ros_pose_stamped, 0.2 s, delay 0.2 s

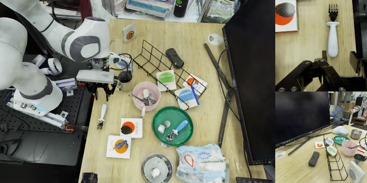R 272 -7 71, -2 -46 -89, -100 4 0, 45. Camera 456 -337 797, -3 46 -89, 100 7 0
pose: {position: {x: 0.2718, y: -0.0069, z: 0.0712}, orientation: {x: 0.675, y: -0.699, z: 0.164, w: 0.173}}
gripper: {position: 0.0455}

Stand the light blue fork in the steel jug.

pose: {position: {x: 0.2733, y: -0.0231, z: 0.0407}, orientation: {x: 0.677, y: -0.696, z: 0.166, w: 0.172}}
gripper: {position: 0.0447}
